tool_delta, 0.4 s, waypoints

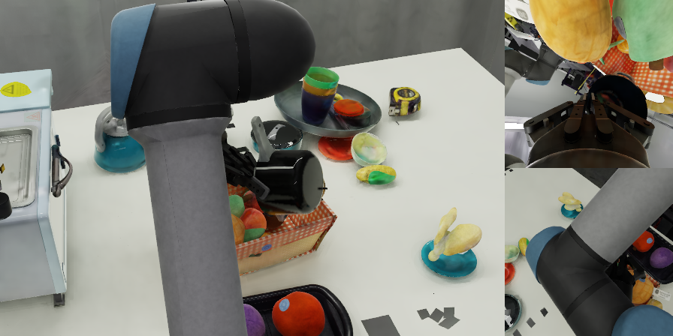R 13 736 901, 74 29 -61, 47 43 77, 8. Camera 915, 0 61 79, 100 0 0

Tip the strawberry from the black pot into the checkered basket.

R486495500496506498492
